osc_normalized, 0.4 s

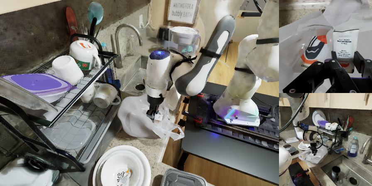R 371 198 225, -1 0 -100, 11 99 0, 34. Camera 291 636 797, 25 -68 -69, -94 -34 0

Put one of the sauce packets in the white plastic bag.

[-0.004, -0.002, -0.210, 0.000, 0.000, 0.000, 1.00]
